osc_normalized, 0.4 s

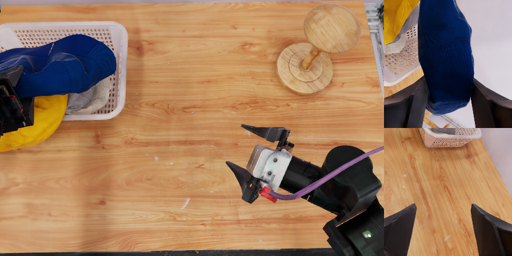R 281 -87 248, 49 83 -26, 84 -36 41, 72. L 395 312 286, 82 20 -54, 54 7 84, 52. Camera 149 1 823, 28 0 -96, -2 -100 0

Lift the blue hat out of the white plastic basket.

[-0.020, 0.392, -0.008, -0.365, -0.595, 0.096, -0.66, -0.268, -0.534, 0.035, 0.004, -0.137, -0.359, 0.73]
